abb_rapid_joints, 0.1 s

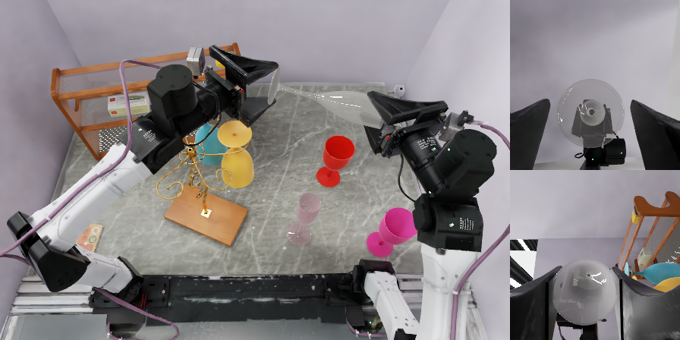R joints -5 43 73 -30 -22 89, 232 -233 471, 96 27 1, 2 -3 -100, 52. L joints -44 80 89 -8 5 -90, 292 -41 470, 66 -75 0, 0 0 100, 89. Camera -189 -3 949, 51 -2 -86, -1 -100 2
T_ROB_R: MoveAbsJ [-5.4,42.8,73.0,-29.9,-21.5,88.6], vmax, fine, tool0;
T_ROB_R: g_MoveTo 52.5;
T_ROB_L: MoveAbsJ [-43.5,80.5,88.6,-8.3,5.1,-89.6], vmax, fine, tool0;
T_ROB_L: g_MoveTo 89.1;

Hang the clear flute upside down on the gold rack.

T_ROB_R: MoveAbsJ [-5.4,42.9,72.7,-29.6,-22.6,88.7], vmax, fine, tool0;
T_ROB_R: g_MoveTo 39.2;
T_ROB_L: MoveAbsJ [-43.7,80.7,89.0,-8.5,5.2,-89.5], vmax, fine, tool0;
T_ROB_L: g_MoveTo 90.0;
